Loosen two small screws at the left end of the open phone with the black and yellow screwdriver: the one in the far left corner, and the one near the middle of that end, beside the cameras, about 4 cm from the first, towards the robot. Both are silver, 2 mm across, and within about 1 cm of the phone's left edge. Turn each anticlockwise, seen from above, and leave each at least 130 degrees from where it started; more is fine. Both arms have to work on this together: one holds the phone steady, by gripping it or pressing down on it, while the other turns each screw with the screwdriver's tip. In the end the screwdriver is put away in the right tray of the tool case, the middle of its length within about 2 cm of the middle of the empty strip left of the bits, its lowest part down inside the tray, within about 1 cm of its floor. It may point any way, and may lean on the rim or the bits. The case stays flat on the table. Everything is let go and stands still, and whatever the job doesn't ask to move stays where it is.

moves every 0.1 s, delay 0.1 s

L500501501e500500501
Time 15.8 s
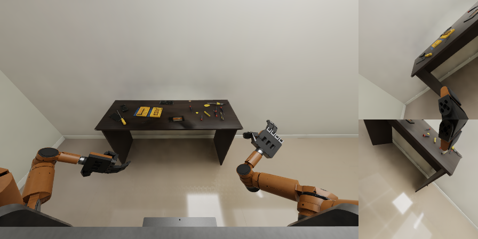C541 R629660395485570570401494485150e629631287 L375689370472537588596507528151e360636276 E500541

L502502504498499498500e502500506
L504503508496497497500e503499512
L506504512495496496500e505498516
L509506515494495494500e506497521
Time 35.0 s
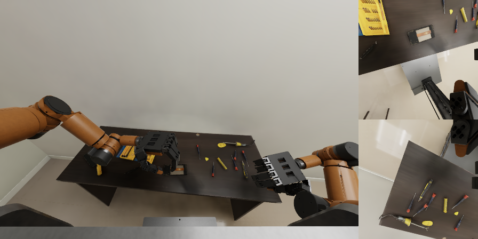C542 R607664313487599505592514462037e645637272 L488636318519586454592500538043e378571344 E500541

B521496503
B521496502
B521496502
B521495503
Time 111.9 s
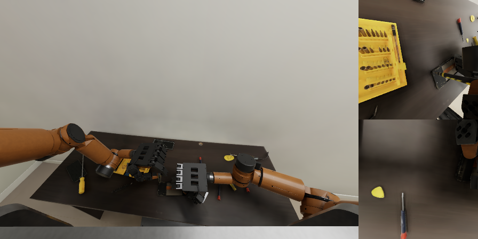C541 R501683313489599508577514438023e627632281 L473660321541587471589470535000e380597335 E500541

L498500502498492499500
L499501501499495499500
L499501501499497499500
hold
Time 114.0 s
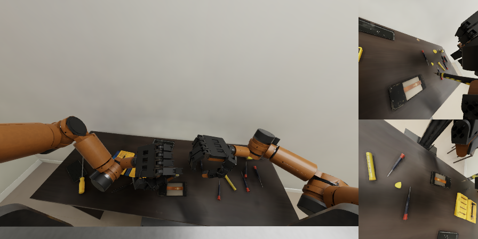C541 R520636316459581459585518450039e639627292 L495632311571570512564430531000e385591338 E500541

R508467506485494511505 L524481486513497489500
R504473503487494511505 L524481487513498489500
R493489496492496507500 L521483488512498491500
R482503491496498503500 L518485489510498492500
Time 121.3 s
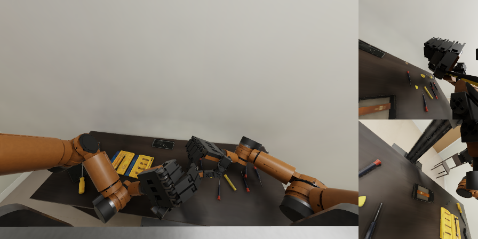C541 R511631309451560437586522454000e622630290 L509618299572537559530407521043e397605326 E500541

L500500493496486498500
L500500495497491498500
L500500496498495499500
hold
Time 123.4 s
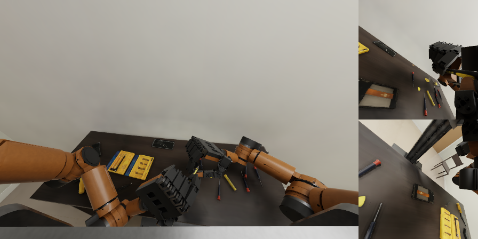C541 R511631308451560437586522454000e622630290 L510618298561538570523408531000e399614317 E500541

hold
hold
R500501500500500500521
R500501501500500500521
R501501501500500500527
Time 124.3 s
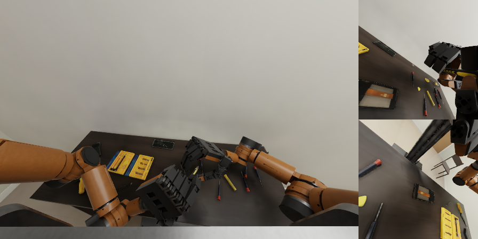C541 R512631309451560437586522454049e623630291 L510618298561538570523408531000e399614317 E500541

R508494506
R510490512
R513486517
R512486517
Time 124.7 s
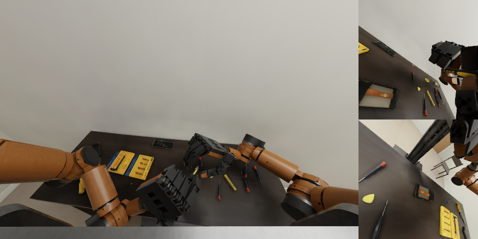C541 R516628312451560437586522454051e626629292 L510618298561538570523408531000e399614317 E500541

R511486516
R506493508
R501499502
hold
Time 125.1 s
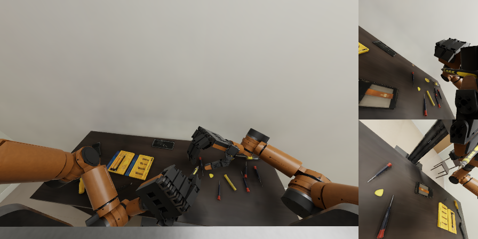C541 R519623317451560437586522454051e629627295 L510618298561538570523408531000e399613317 E500541

hold
R500494500e500493500 L500494500e500494499
R500487500e500486500 L500487500e500487499
R500482500e500482500 L500482500e500482500
R500482500e500482500 L500482500e500482500
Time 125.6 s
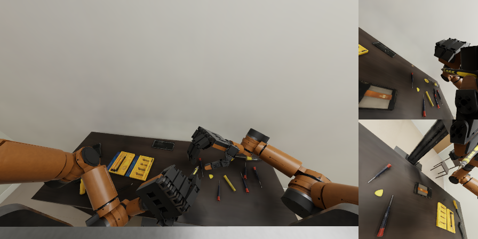C541 R520624319451560437586522455051e630628298 L511618300560538570522408531000e400614318 E500541

R500482500e500482500 L500482499e500482500
R500482500e500482500 L500482499e500482500
R500487500e500486500 L500486500e500486500
R500494500e500493500 L499493500e500493500
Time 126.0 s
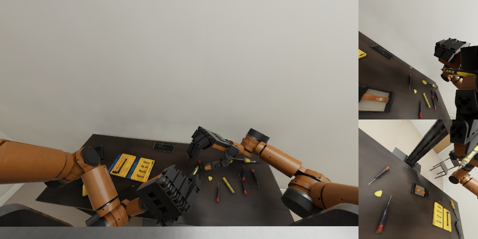C541 R522624319452560437587522455051e631629299 L513619300560538571522408531000e401615318 E500541

Re499497500 Le500498499
Re499497499 Le500499498
Re498497499 Le500499498
Re499497499 Le500499498
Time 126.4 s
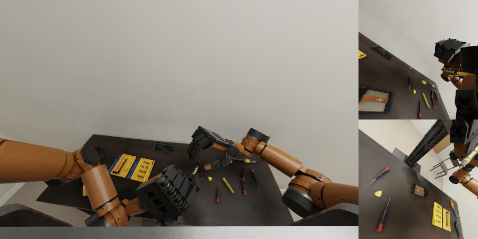C541 R524624317452560437587522455051e634629297 L514618298560538571522408531000e403614316 E500541

hold
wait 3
R514500506 L493497493499501501500
R528501512 L485493485497501502500
R527507509503502498495 L480500493494502505500
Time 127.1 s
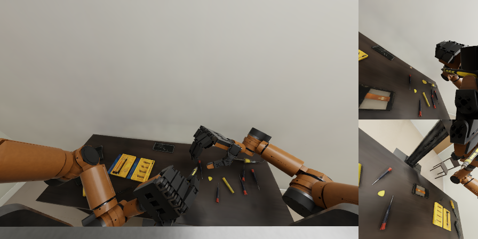C541 R528624319452560436587523456051e636628297 L512617295560539570523408532000e401614317 E500541

R524512504505503496495 L477507502491504508500
R508522499509504493500 L475514512489505510500
R493531496512506490500 L475518518487505511500
R486535494513506489493 L474520521487504512500
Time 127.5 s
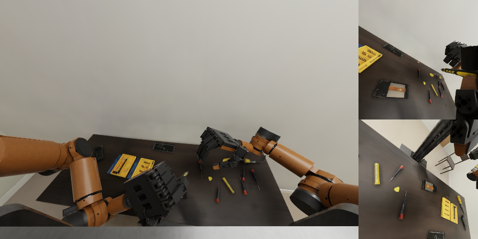C541 R534632320454571447586520453045e643628295 L502622297558557558537418544000e391609325 E500541

R483538493514506489493e499506483 L474520521486505512500
R483537492514506489500e498507481 L476520521487505512500
R482535493514507489500 L476521521488505512500e483463521
R482536492514507489492 L479524519488505511500e490464518
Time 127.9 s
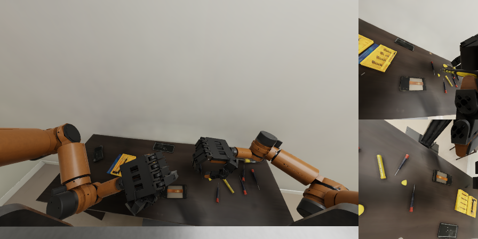C541 R527649318464588469584516448037e644630288 L491631305549578539555438556000e379598334 E500541

R482537492514506489493 L483527517489505512500
R482537492514506489500 L485529515488504512500
R481537491514506489500 L486531516488504512500
R479537492512505490493 L487532515487505512500e501475508
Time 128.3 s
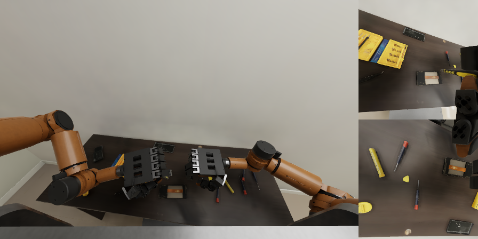C541 R519666316478597494580514442030e642632282 L484644311536592517569462562000e375585340 E500541

R478536492510504492493e478506483 L488530515488505511500e505478506
R477532494507503495500e472507484 L489527513490505510500
R475526495503501498500 L490524512491504509500
R481520498 L493518509493502507500
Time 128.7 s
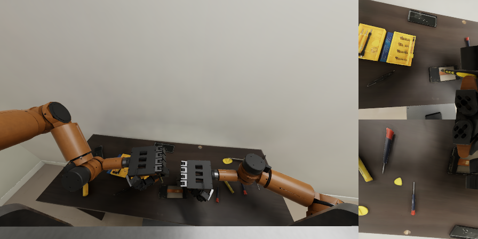C541 R509681314489599509579514440022e634634277 L478658317520598496578486561000e375577342 E500541

R487513499 L496512507496501504500
R494506500 L498505503
R498501500
hold
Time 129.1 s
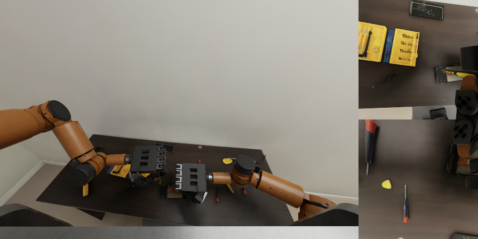C541 R505686313489599509579514440022e626635276 L476662319515598490580494560000e375576342 E500541

hold
hold
R500504499 L500502500
R500508499 L500504500501499500500
R501510499 L501504500
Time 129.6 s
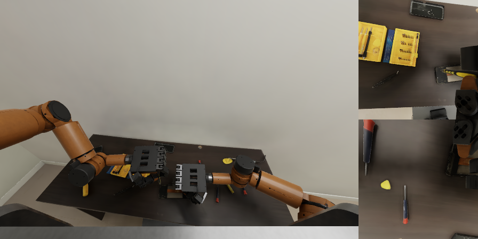C541 R505688313489599509579514440022e626635276 L476663319515598491580494560000e376577342 E500541

R501510499 L501505500500499500500
R500507499 L500505501501498500500
R500504499e503498506 L500505500
R500504500e504498508 L501505499500499500500
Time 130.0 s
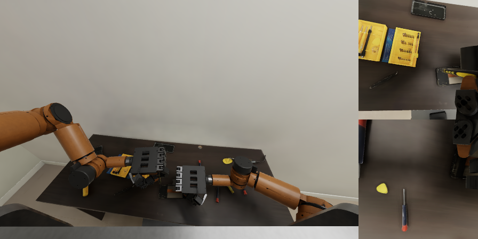C541 R505691313489599509578514440022e624635275 L477665319515599493578493562000e376579342 E500541

R501505500 L500505500501498500500
R500503500 L500505500
R500502500 L501504500
R500502500 L500503500
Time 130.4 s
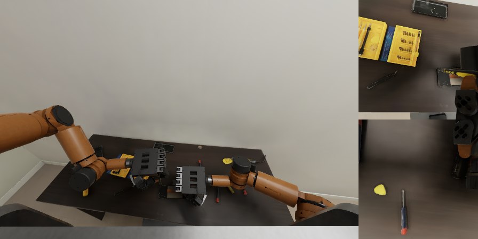C541 R505693313489599509579514440022e624635277 L477667319515599494577492563000e376581341 E500541

R500503500 L500502500500499500500
Re503498506
Re504498507
hold
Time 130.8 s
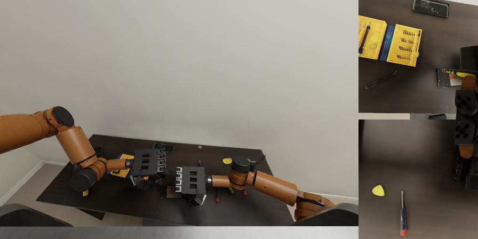C541 R504693313489599509578514440022e624635278 L477668319515599494577492564000e377582341 E500541

hold
hold
L499500500
L498501499
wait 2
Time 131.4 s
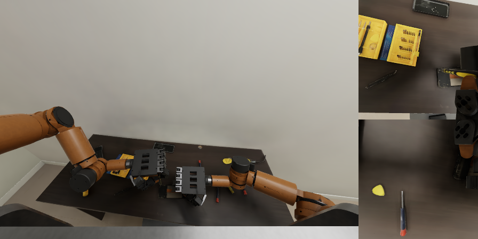C541 R505694313489599509579514440022e625634278 L477668319515599494577492564000e377582341 E500541

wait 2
L500501500
L500502501
L500502501
L499502500
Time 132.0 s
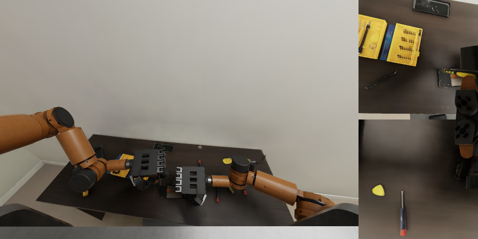C541 R505694313489599509579514440022e625634278 L476669319515599494577493564000e377583341 E500541

hold
hold
hold
hold
L500499500
hold
hold
L501499500
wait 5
L500500499
hold
L500501500
hold
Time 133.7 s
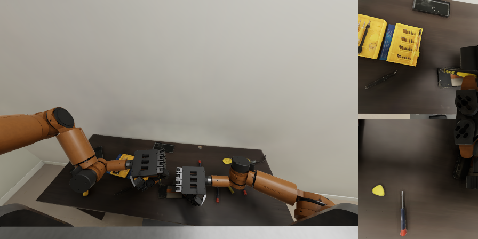C541 R505694313489599509579514440022e625634278 L476669319515599494577492564000e377583340 E500541

hold
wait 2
L500501500
hold
hold
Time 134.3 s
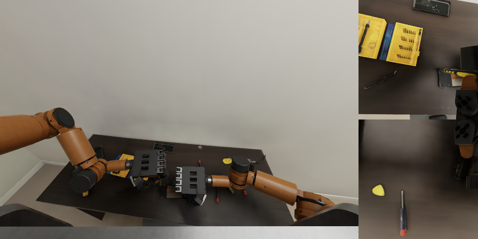C541 R505694313489599509579514440022e625634278 L476670319515599494577492564000e377583340 E500541

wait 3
L500500499500498500500
L500500499500497500500
L500500499500495500500
L500500500500491500500
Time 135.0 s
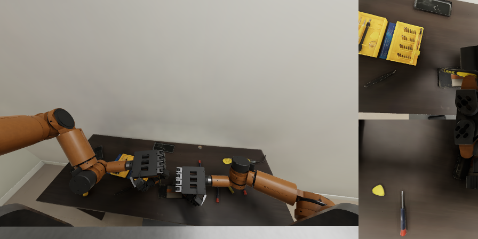C541 R505694313489599509579514440022e625634278 L476670319515599495574492566000e377585340 E500541

L500500500499489500500
L500500499499488500500
L500501499500488500500
L500501499500488500500e511513494
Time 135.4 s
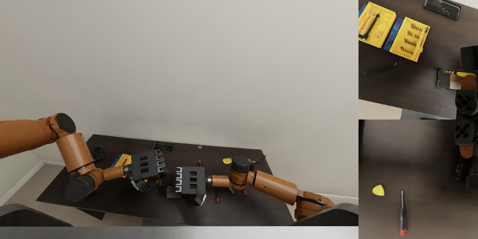C541 R505694313489599509579514440022e625634278 L476670320516599498562492578000e377590338 E500541

L500500499499488500500e513512494
L501500499499489501500
L500501499499488501500
L500501500499488500500
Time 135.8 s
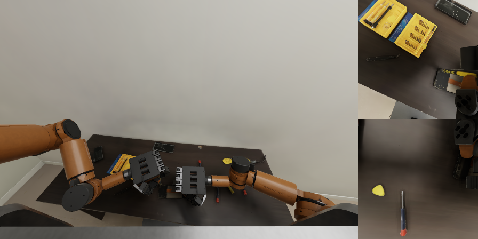C541 R505694313489599509579514440022e625634278 L477670320516599501547492588000e381596335 E500541

L500501499499488500500
L499501499500488500500e518515488
L499501499499488500500e521513488
L499500499500488501500
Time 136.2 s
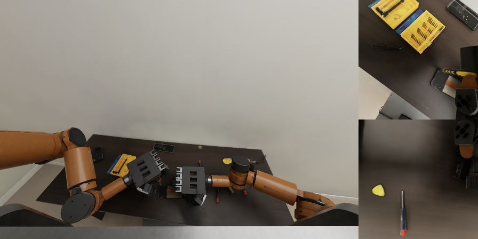C541 R505694313489599509579514440022e625634278 L477670321516599503530492595000e386603330 E500541

L499500499500488501500
L499501499499488500500
L499502499499488500500
L499502499499488501500e519512484
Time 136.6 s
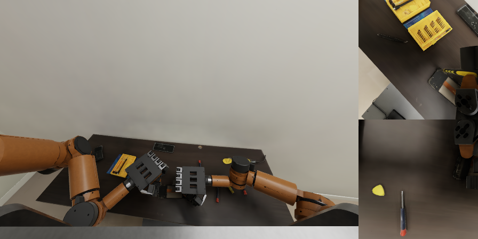C541 R505694313489599509579514440022e625634278 L476670321516599506512492599000e392610324 E500541

L499501499499487501500e519511483
L500500498500488500500
L498501499499488500500
L498501499499488501500
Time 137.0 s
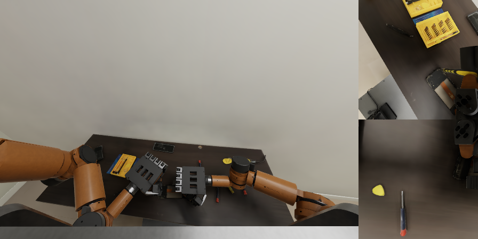C541 R505694313489599509579514440022e625634278 L476670322514599509492492599000e399616316 E500541

L499501499499490501500
L498501499499492501500
L497501499500494501500e499510488
L498501499500496501500e495509490
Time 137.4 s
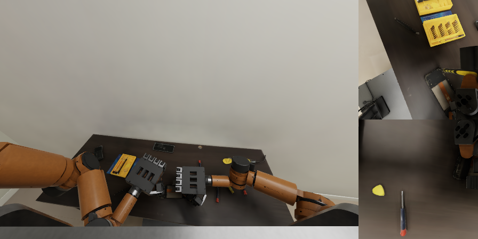C541 R505694313489599509579514440022e625634278 L476670322513599511479492597000e403619310 E500541

L497502499
L498501499
L498501499
L498501499
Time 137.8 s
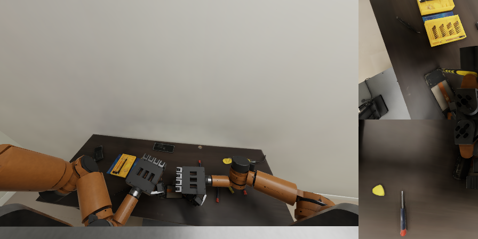C541 R505694313489599509579514440022e625634278 L476670322512599511476492597000e403621308 E500541

L499501499
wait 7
L500497500
L499494500
R500492500 L498489500
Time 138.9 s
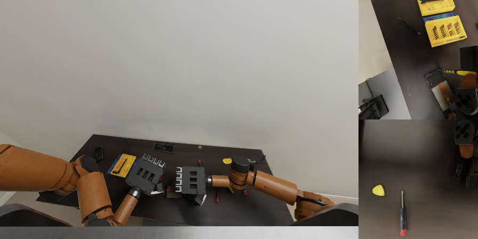C541 R505694313489599509579514440022e625634279 L475670322511599511476492597000e402621309 E500541

R500485500 L497485501
R502480499 L494482503502504501500e490495511
R503477499 L491481504505507503500e485493515
R509475497500500500507 L488489505507510505500
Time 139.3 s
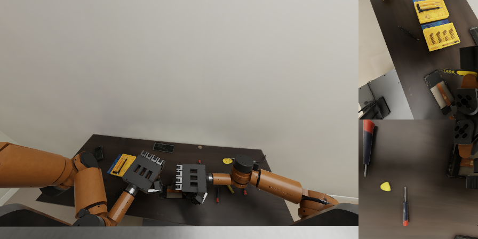C541 R505687313489599508578514439022e630633281 L473663323510599513480490597000e400618313 E500541

R515473495500500500507 L487495505509513506500
R520472493501500500509 L486498505510514507500
R524470492502500500508 L486499506511515508500
R523474494501500499508e535478531 L486499506511515508500e478484519
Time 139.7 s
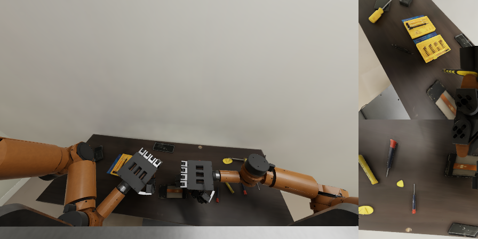C541 R512674310489599508578514439036e643630287 L468661325504597525501475597000e394613321 E500541

R520476493501499500506e528476532 L487500506511515508500e478483518
R515484496 L486500506511515507500
R511489499 L486499506511515507500
R505494499 L485500506511514508500
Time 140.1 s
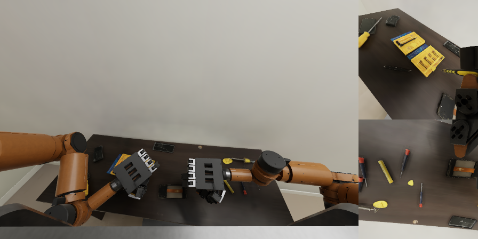C541 R519665308489599509578514439044e654622297 L462661327501592540527461588000e386605329 E500541

L486500506511515508500
L486501506510515508500
L486502507511515508500e501473512
L486505507511515507500e504477509
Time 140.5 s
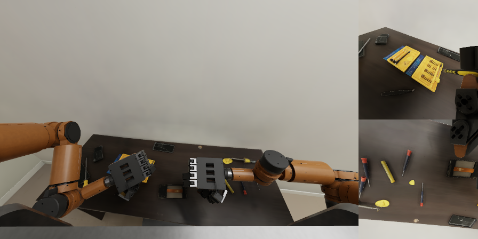C541 R520664308489599509578514439044e655621298 L456661329501584554551453572000e382594335 E500541

L487507506511515507500
L485509506511515508500
L485510506511515508500
L486510506511514507500
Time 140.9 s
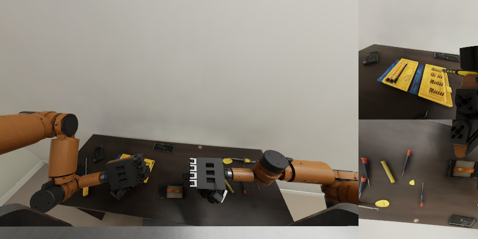C541 R520664308489599509578514439044e655621298 L450665331507574567572450549000e381586338 E500541

L486510506511515507500
L485511506511515508500
L485510506511514508500
L486510506510515507500
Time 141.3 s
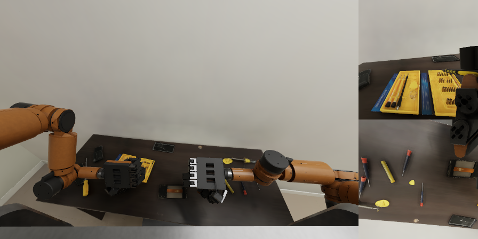C541 R520664308489599509578514439044e655621298 L443670333515563576586453522000e381580340 E500541

L486510506510515507500
L487509506510513507500
L488508505509512506500
L492506503506509504500
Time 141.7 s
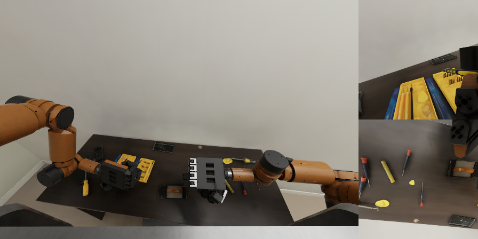C541 R520664308489599509578514439044e655621298 L437674335526554580592461496000e381576340 E500541

L495504502504506503500e494495502
L497501501502503502500e493496501
L499499502
hold
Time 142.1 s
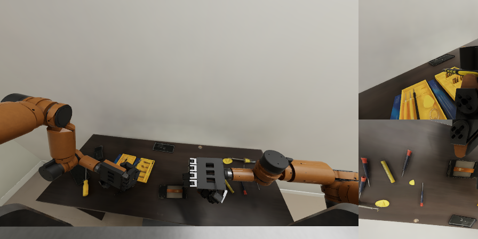C541 R520664308489599509578514439044e655621298 L435676336530551581593465487000e380575341 E500541

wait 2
L499506501500499500500
L498513501
L498514500500499500500
L498514501
